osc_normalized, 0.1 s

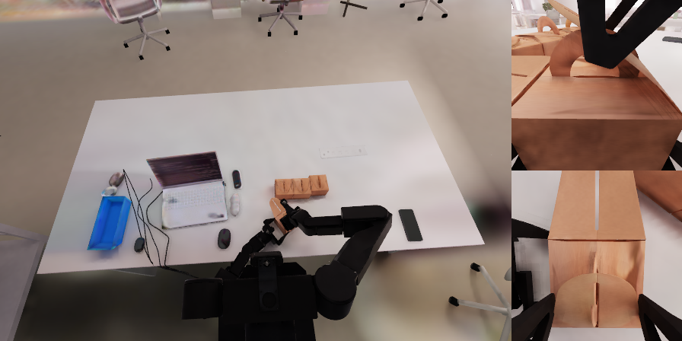R 335 -146 117, 26 16 -95, 53 -85 0, 70. L 321 -112 42, 55 -83 -10, -84 -55 0, 94. Camera 11 21 1311, 45 -1 -89, -6 -100 -2

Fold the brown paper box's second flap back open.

[-0.036, -0.021, 0.023, 0.000, 0.000, 0.000, -0.30, 0.000, 0.000, 0.000, 0.000, 0.000, 0.000, -0.78]
